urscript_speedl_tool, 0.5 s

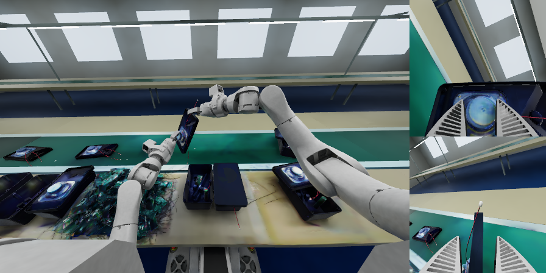R -65 284 648, -64 42 65, 77 37 52, 52. L -175 418 622, 17 14 98, 38 -92 7, 47. Base. Camera 654, -1 56 83, 100 2 0

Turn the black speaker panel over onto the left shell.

speedl(in_tool([0.001, -0.001, 0.025, -0.01, 0.00, 0.01]), a=5) # right
rq_move(140) # right
speedl(in_tool([0.000, 0.000, 0.000, 0.00, 0.00, 0.00]), a=5) # left
rq_move(250) # left
set_base([0.000, 0.000, 0.000])
